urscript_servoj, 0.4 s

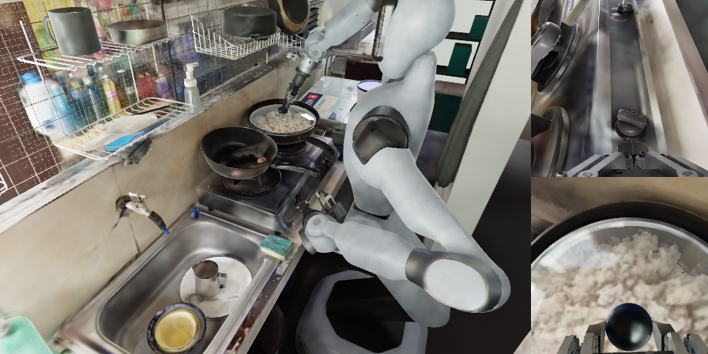R joints -78 -70 18 111 131 -19 -27, 474 -301 409, 38 18 -91, 42 -91 0, 46. L joints 128 -49 -46 -137 36 -27 19, 212 91 249, 47 -77 -44, -65 3 -76, 0. Camera -82 953 998, 37 -73 -57, -89 -46 0
servoj([-1.3543, -1.2150, 0.3121, 1.9386, 2.2876, -0.3255, -0.4724]) # right
rq_move(126) # right
servoj([2.2277, -0.8573, -0.8047, -2.3952, 0.6265, -0.4750, 0.3383]) # left
rq_move(255) # left

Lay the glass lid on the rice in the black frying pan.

servoj([-1.3748, -1.2076, 0.3114, 1.9446, 2.2875, -0.3065, -0.4582]) # right
rq_move(255) # right
